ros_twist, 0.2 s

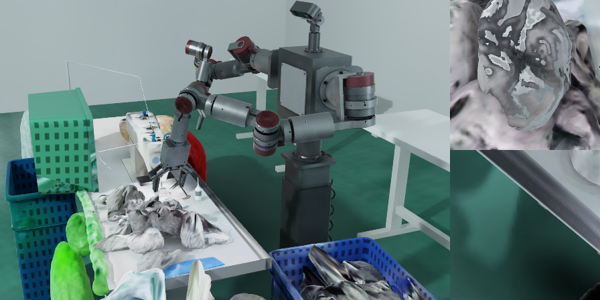R 307 -468 161, 27 0 -96, 63 -76 17, 82. L 566 153 152, 10 -35 -93, -98 -18 -4, 83. Camera 939 1739 883, -32 -88 -34, -94 34 0

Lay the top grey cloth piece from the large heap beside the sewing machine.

right_twist: {linear: {x: 0.000, y: 0.000, z: 0.000}, angular: {x: 0.00, y: 0.00, z: 0.00}}
right_gripper: {position: 0.082}
left_twist: {linear: {x: 0.004, y: -0.017, z: -0.025}, angular: {x: 0.00, y: 0.00, z: 0.01}}
left_gripper: {position: 0.083}
